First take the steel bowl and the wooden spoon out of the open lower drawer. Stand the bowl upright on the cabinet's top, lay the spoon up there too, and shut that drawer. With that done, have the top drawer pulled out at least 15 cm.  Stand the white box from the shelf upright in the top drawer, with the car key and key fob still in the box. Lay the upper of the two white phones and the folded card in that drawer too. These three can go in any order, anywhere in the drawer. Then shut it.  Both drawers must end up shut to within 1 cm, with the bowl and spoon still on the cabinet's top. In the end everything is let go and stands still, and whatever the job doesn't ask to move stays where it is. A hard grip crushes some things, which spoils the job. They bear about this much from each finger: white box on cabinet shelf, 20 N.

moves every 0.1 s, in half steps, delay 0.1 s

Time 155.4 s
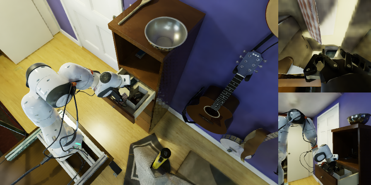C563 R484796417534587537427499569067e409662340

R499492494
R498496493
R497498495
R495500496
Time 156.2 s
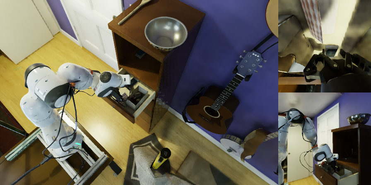C563 R484795416534587537427499569067e408662340

hold
hold
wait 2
R495476493
R490454484499502502500
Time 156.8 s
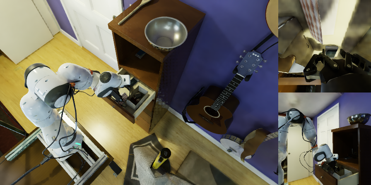C563 R484795416534587536427499569067e407661339

R480430454495512506500
R474412426493522509500
R467400403490530513500
R460396389487532513500
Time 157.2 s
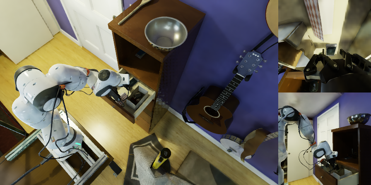C563 R482787411532589533432498573067e398658333

R456396384487534513500
R456396381487536513500
R453400379487534513500
R451404378489532514500
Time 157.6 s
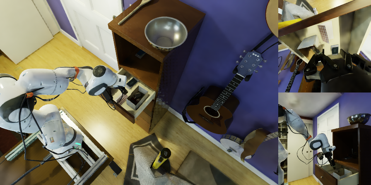C563 R476773395529593521445498583067e376656322

R449422386489518514460
R449442396490508513460
R449458406490498513460
R465474437494494508460
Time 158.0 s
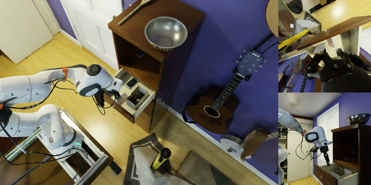C563 R469762378523597512455500589049e357661313

R462486442495484509460
R457496441494476511465
R449500435493470515474
R450520440494468513484
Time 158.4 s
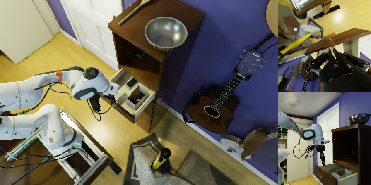C563 R462761367517598508451502587010e349665308

R453538450497468513494
R458550459499470512500
R477566484499476507500
R495576506502484504500
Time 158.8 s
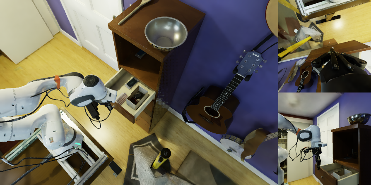C563 R455767358509599505441501581000e345667305

R508560519503488500500
R524544534506490499500
R535528546506492499500
R545512553506492499500
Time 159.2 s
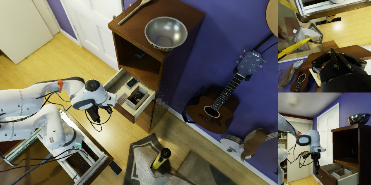C563 R453776357507600505438501579000e349665305

R548504558506494499500
R557498570507494498500
R563496578509494495500
R572498592512492491500
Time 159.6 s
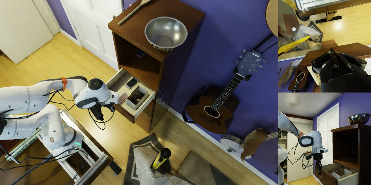C563 R457777362509599506437501578000e355662308

R578500602516492490500
R570502596516494490500
R578500605518494486500
R580500609521492486500
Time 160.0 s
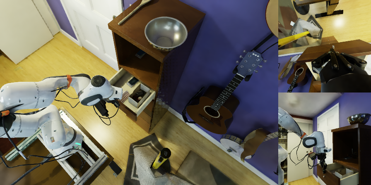C563 R465777370514599510435502576000e364659311

R573500601520494488500
R578500605520492488500
R581500607518490486500
R577500599518490486500
